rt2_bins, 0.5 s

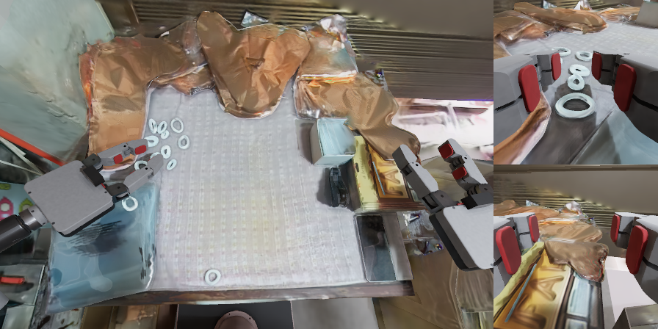R 545 -459 148, 98 11 -19, 11 -99 -3, 106. L 594 223 38, 67 -67 -33, -72 -70 -4, 51. Camera 329 0 623, 36 -6 -93, -4 -100 5

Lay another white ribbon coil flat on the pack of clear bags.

0 128 128 128 128 128 128 1 128 130 112 129 129 127 142
